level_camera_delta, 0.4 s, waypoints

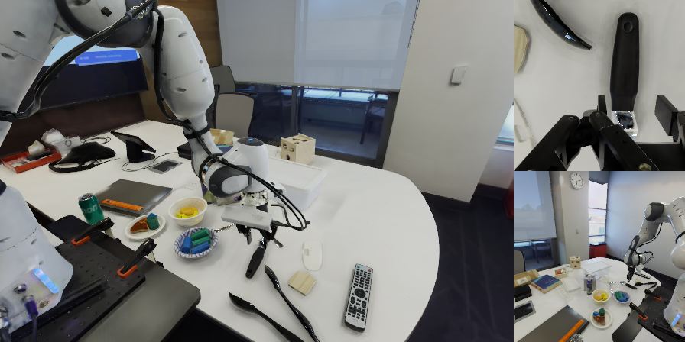R -22 569 600, 0 100 -1, -94 1 35, 52. Camera 642, -2 46 89, 100 4 0

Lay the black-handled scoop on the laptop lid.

R501545505501498501501
